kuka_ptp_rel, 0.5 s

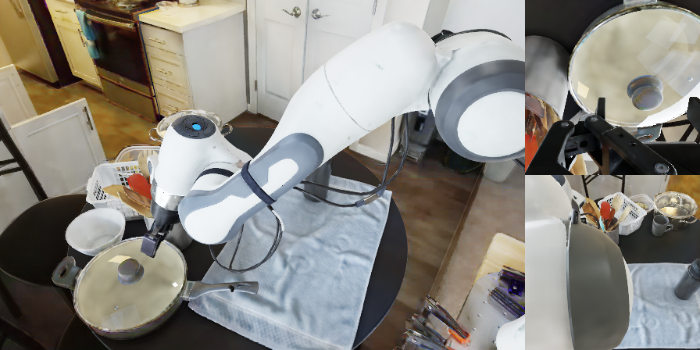R joints 18 44 7 -92 -4 157 1, 721 317 215, 32 18 -93, -42 91 3, 78. Camera 209 552 834, 50 -58 -64, -76 -65 -1

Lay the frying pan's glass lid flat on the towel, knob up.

PTP_REL {A1 1.37, A2 7.16, A3 0.01, A4 9.45, A5 -0.10, A6 -1.19, A7 -0.28}
GRIP(78.2)
